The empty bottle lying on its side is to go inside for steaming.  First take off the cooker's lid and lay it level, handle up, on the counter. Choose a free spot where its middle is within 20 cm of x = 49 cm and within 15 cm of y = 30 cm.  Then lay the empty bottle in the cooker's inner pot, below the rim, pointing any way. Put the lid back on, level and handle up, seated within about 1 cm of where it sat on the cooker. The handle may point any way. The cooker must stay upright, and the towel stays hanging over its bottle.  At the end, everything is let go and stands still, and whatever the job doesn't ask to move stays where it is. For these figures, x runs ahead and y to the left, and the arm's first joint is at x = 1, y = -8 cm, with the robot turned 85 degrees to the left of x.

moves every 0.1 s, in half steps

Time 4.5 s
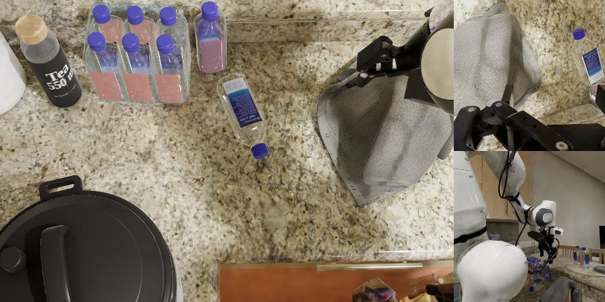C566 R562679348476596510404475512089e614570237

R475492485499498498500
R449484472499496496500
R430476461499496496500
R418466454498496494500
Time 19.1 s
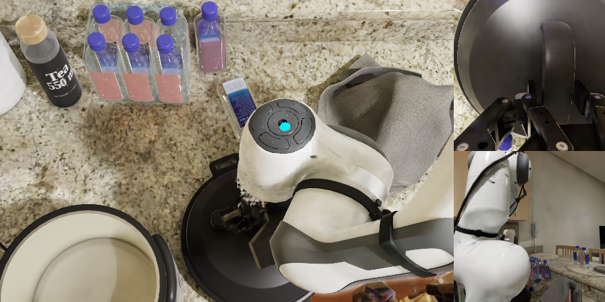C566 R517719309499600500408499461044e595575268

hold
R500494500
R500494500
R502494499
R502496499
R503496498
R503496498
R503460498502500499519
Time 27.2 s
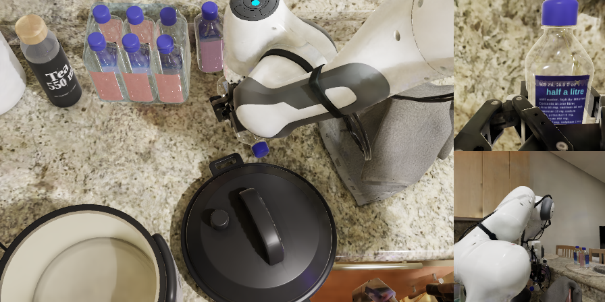C566 R512740369500600500406500466059e585605307

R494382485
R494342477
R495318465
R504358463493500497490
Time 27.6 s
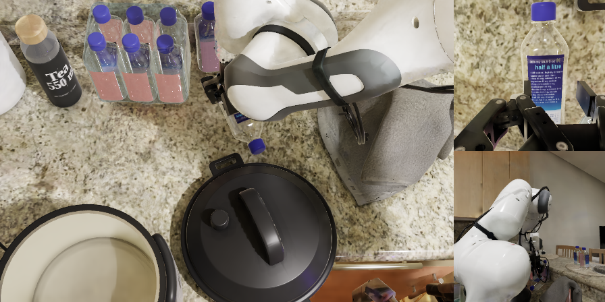C566 R508721370499600503406500467049e587597300

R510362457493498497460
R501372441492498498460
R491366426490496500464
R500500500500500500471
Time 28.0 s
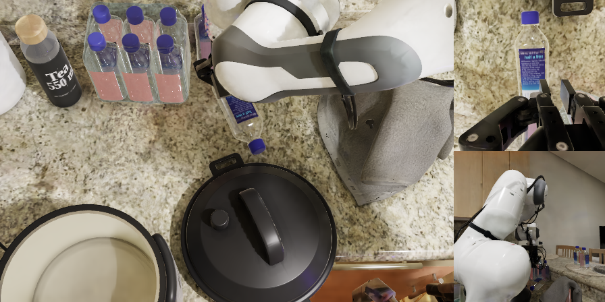C566 R505704366500600504405501468014e589589293

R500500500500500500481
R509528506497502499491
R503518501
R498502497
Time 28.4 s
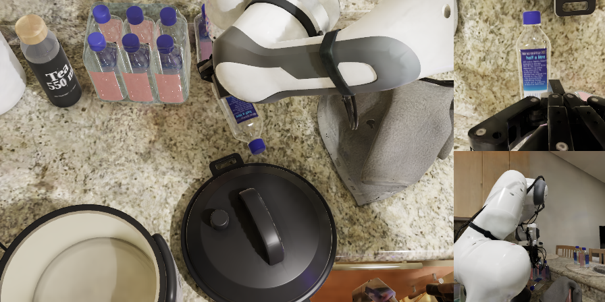C566 R507706367500600503405501468000e589590293

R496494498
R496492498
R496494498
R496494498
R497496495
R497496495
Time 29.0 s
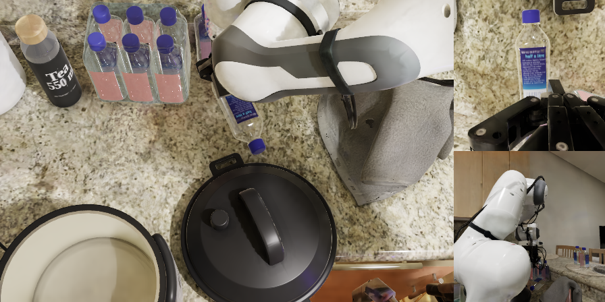C566 R506706367500600504405501468000e589590293

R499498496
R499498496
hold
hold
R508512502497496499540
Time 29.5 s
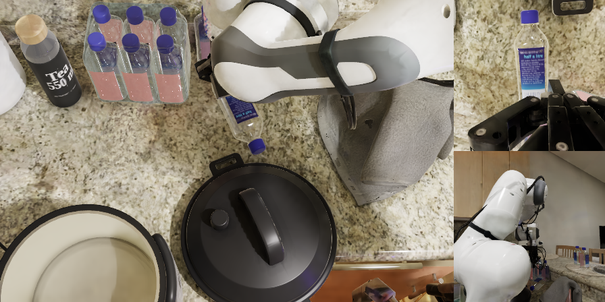C566 R506706367500600504405501468001e589590293

R515522504496492501540
R521530505496490501540
R523536509494490499540
R520536508494490502540
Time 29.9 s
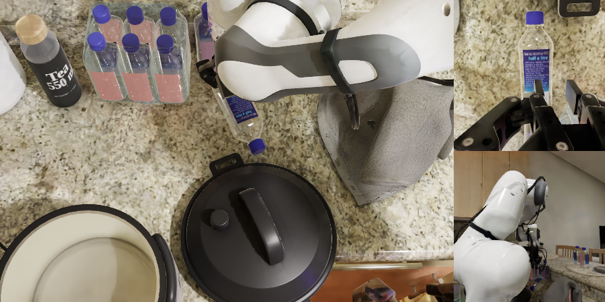C566 R507707368500600503406501466031e589590294

R516534506494490502540
R513532505494490502540
R511530505497490502539
R509528506497492502530
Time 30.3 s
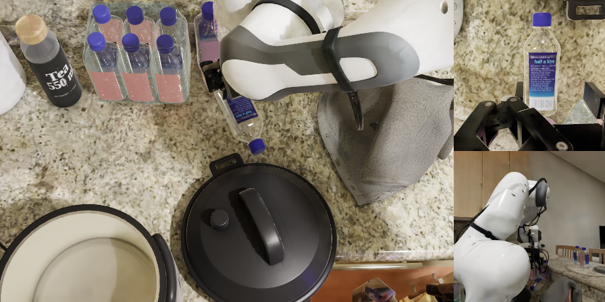C566 R510711368501600501407501463072e589591296

R508524504497492502521
R508520504497494502512
R505516504497494502500
R503512505498494504500
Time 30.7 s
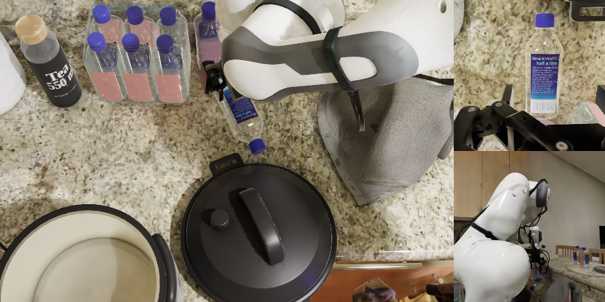C566 R510712368501600500407501462088e589592297

R502512503
R501512502
R501510502
R502508499
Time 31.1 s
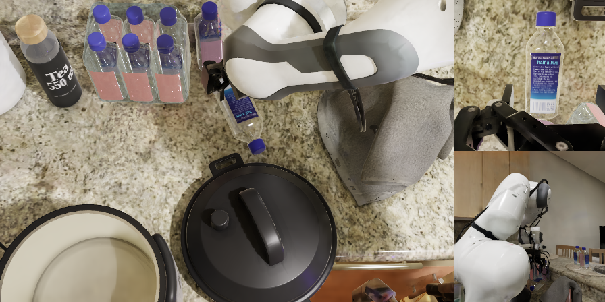C566 R511713369500600499408500461088e589592297

R501504497
hold
hold
hold
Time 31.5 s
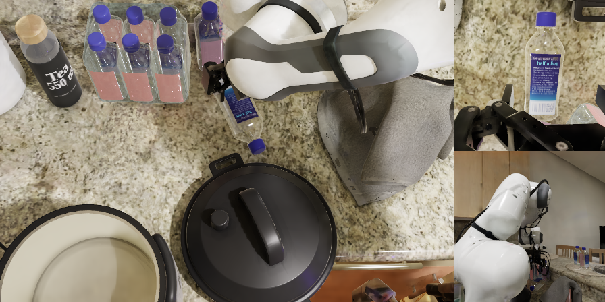C566 R511714369499600499408499460088e589593298

hold
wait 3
R502528506501504497500
R501556512501506497500
R500580517502508496500
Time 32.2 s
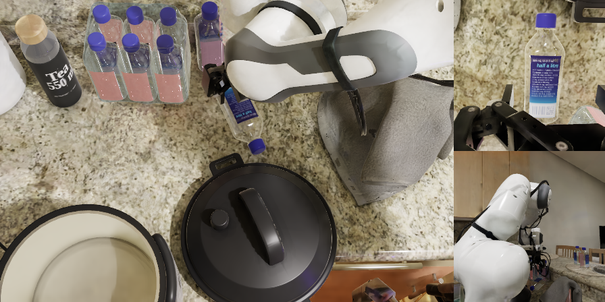C566 R511715369499600498408499460088e589593298

R499600520502508496500
R498610518504506495500
R495612518507504495500
R491600518507502495500
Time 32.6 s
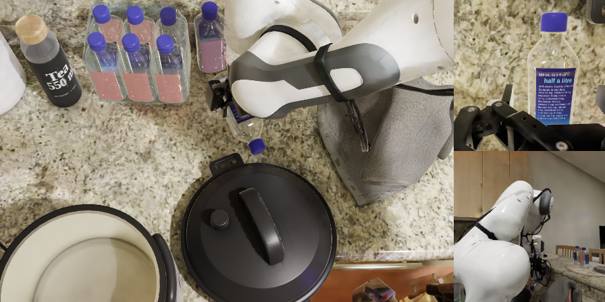C566 R512731369498600497407497462088e587600304

R491588518507502495500
R492558520505502494500
R491532523505502494500
R491514523507502493500
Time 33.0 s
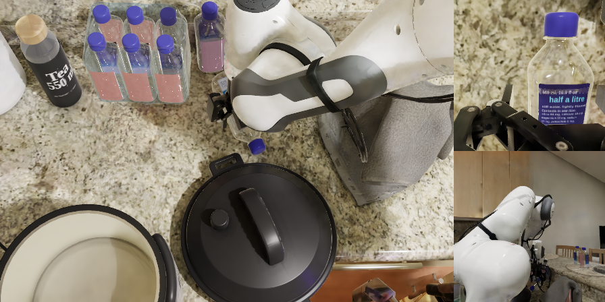C566 R512739369498600496407497463088e585605307

R491506523508502494500
R494506519507502493500
R497508517507502493500
R496508512505500494460
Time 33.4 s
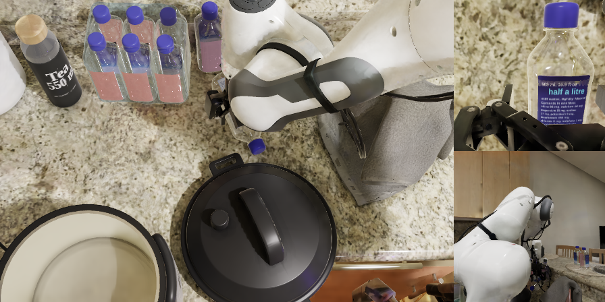C566 R511739370499600499407499463087e584605307

R498508508502500496460
R501506504501500497460
R502502503499500498460
R506500501499500498460
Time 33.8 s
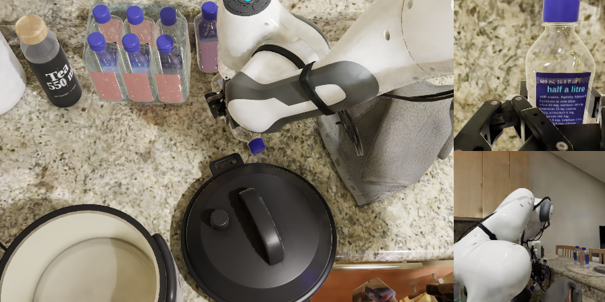C566 R510740372500600500407500463060e583606307

R505500497499500498460
R504500495499500498460
R504500495499500498460
R504500495
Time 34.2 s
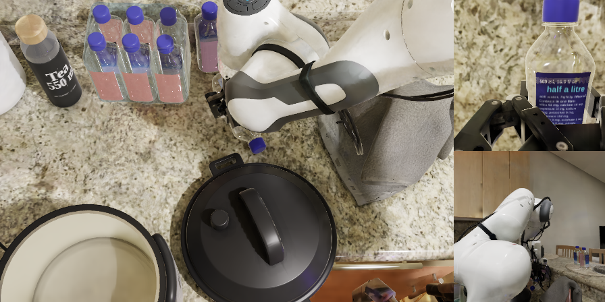C566 R510740372501600500407501463060e583606307

R502500496
R502500496
R502500496
R500464493
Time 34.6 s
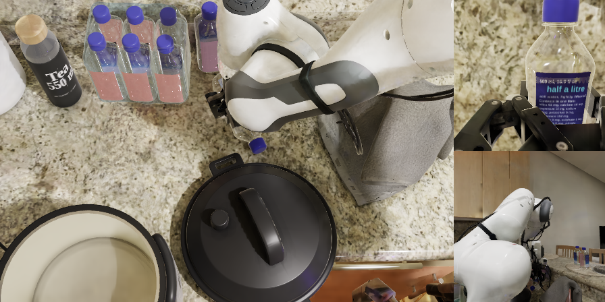C566 R511740372501600500407501463060e583606306

R498430489
R493382486
R488342482
R485318474
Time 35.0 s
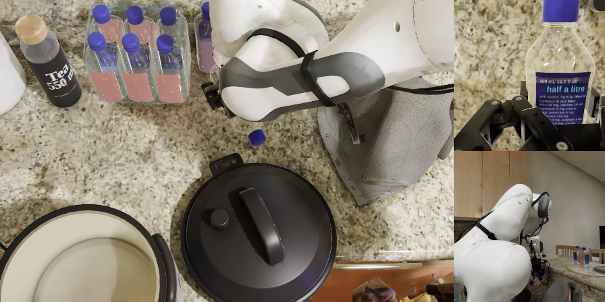C566 R509728371503600501407503463060e584601303

R492360474
R495364472497500507490
R488374455496500505490
R479366437495498506490
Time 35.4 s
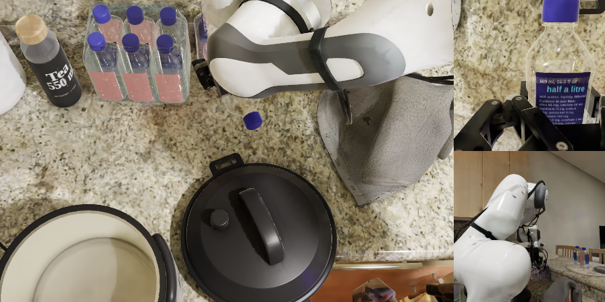C566 R507708368503600501407504464060e587592295

R463374417496498505490
R451386403497498507490
R449418400497498507490
R450446398
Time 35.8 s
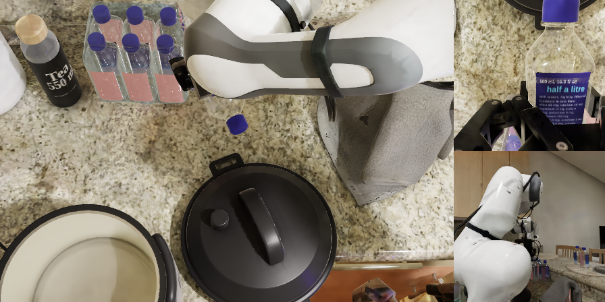C566 R500693359502600501407503463060e588586288

R455466402
R456480407
R456484407
R454486408
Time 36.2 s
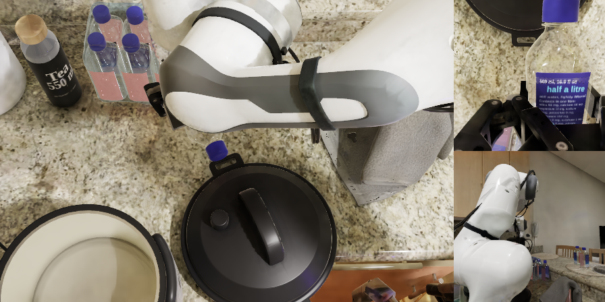C566 R491690344502600501407502462060e586584283

R453484406
R453484406
R454482408
R454482408
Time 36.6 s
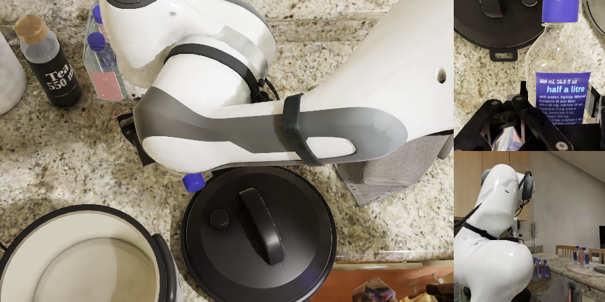C566 R483689331502600500407502462060e583584280

R454482411499500503490
R454484411
R451482414
R450482416
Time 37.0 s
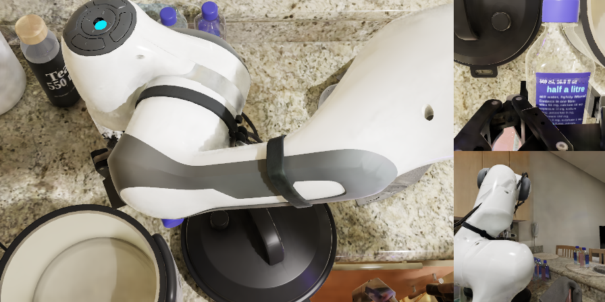C566 R475689318502600500407502462060e581584277

R449482421
R445482423
R441484424
R438488423499498503490
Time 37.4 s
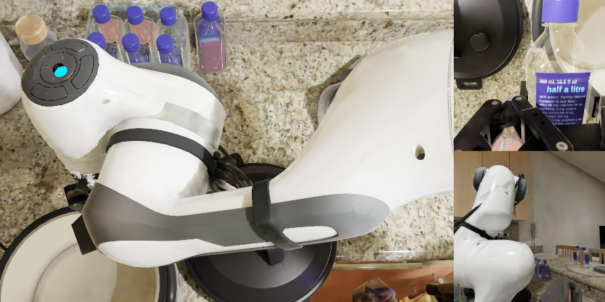C566 R469687305502600501407502463060e578584274

R435490423
R434492424
R432492425
R448494448
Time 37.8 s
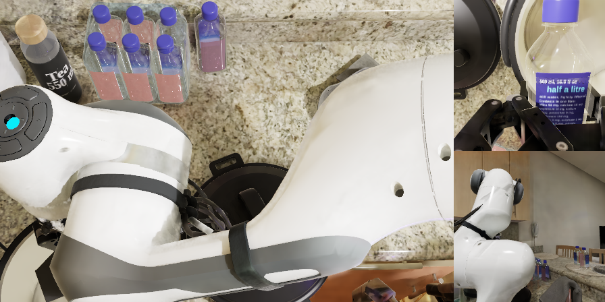C566 R462686294502600501408502462060e575586272

R451494453
R455494458
R456494460
R457494459
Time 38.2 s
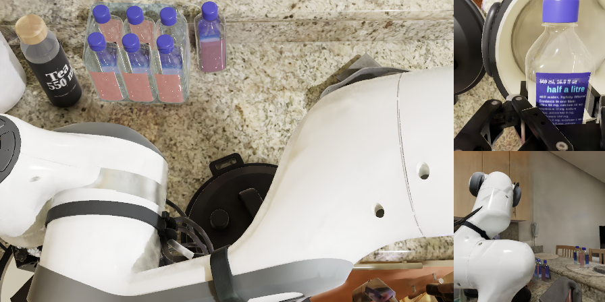C566 R456686287502600501407502462060e571588272

R461494464
R465494470
R470494477
R475494481
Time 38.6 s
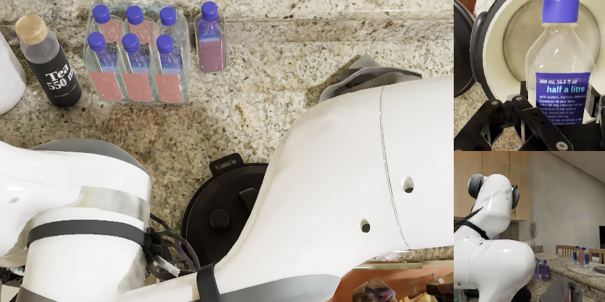C566 R453686282502600501407502462060e569589271

R475494481
R475492481
R475492481
R479494483
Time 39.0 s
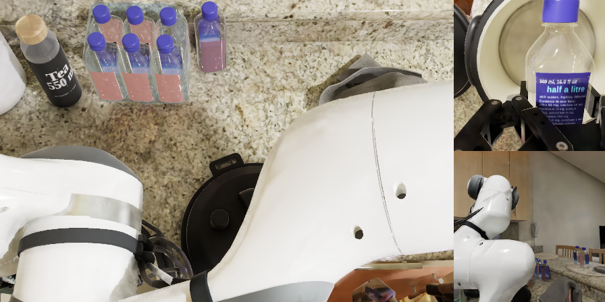C566 R452686281502600501407502462060e567590271

R482494488
R486494493
R487494495
R488494496
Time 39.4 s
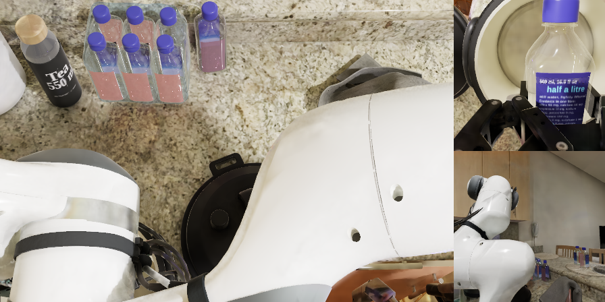C566 R451686280502600501407502462060e567591271

R488494496
R488496496
R491498497
R496500498
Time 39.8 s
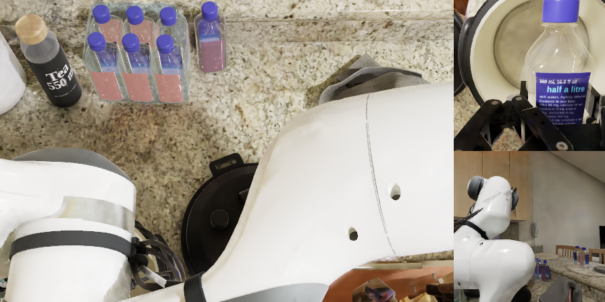C566 R450685279501600500407501462060e566591271

hold
hold
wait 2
R501528502
R501558504
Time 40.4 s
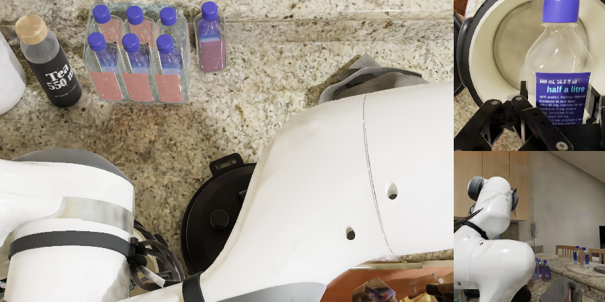C566 R450686279501600500407501462060e566592271

R501582504
R498602504
R498608504
R498608504
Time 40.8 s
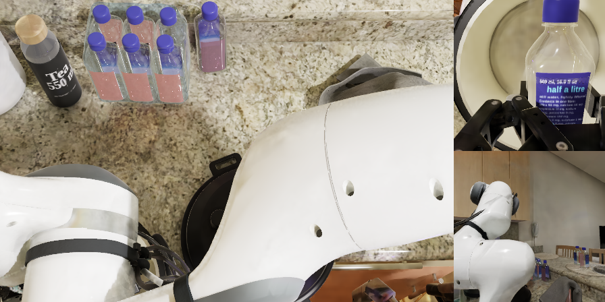C566 R450699279503600499408502461060e562596274

R498606501
R497602499
R497596499
R497570499
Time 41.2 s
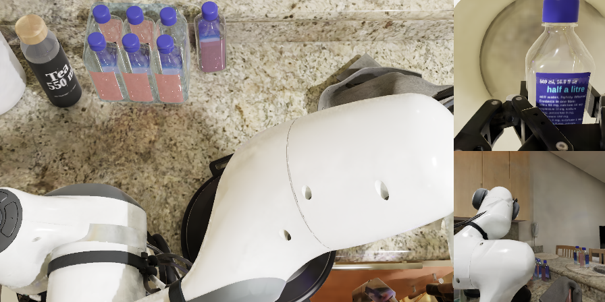C566 R450714280503600499408502460060e559601276

R497560499
R497550499503502505490
R498546501503502505490
R498544501503502505490
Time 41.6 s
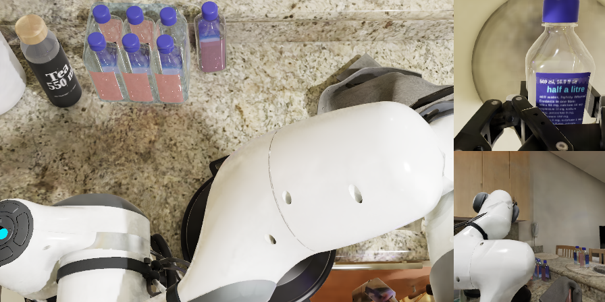C566 R450721279503600498408502460060e557604277

R498540501503502505490
R498534501503502505490
R498522501503502505490
R498520501503504505490
